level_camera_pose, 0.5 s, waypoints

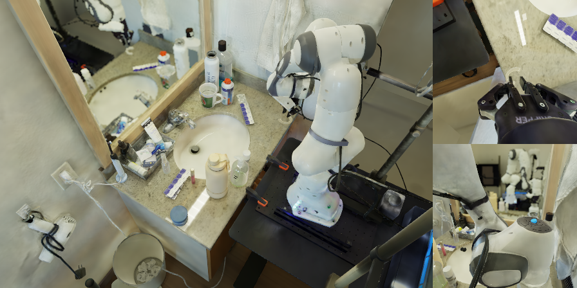R 351 1123 1011, 0 100 3, -58 -2 81, 27. Camera 1193, 0 81 59, 100 0 0
R588781503500600503442498581027

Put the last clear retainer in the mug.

R593782502500600501443500582027
